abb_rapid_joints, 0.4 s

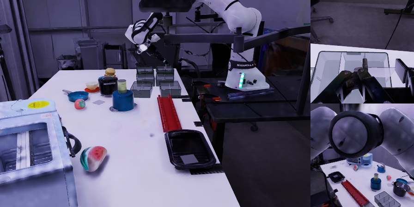R joints -40 57 -2 -73 -31 92 -34, 344 -492 104, -76 -6 -65, -10 100 2, 49. Camera 500 1313 534, -4 -92 -38, -100 5 0
MoveAbsJ [-39.7,56.6,-1.9,-73.5,-31.1,92.3,-34.5], vmax, fine, tool0;
g_MoveTo 49.1;

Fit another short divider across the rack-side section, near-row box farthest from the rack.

MoveAbsJ [-39.5,57.6,-1.9,-72.5,-31.2,92.1,-34.3], vmax, fine, tool0;
g_MoveTo 35.3;
